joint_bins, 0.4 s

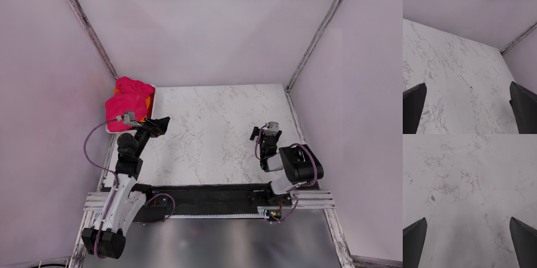R joints 6 90 11 67 18 5, 351 -312 78, 96 -19 -20, -20 -98 -2, 87. L joints -8 38 31 10 13 -38, 287 207 307, 93 -36 5, -31 -72 62, 87. Camera -166 11 972, 49 2 -87, 0 -100 -3

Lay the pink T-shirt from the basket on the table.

128 128 128 128 128 128 255 176 177 176 89 162 158 255
